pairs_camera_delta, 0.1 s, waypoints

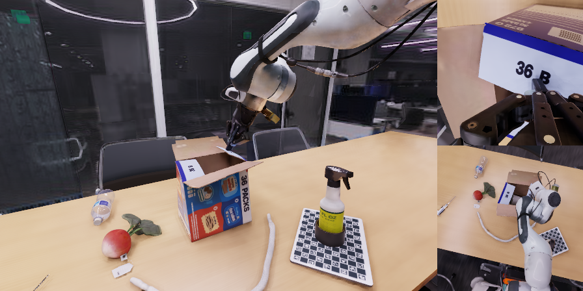R 40 7 773, -36 83 43, 43 56 -71, 0. Camera 512, -2 -95 -30

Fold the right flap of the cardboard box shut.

position x=-8 y=+13 z=+9 rotation rx=-0.7 ry=-0.2 rz=+2.4
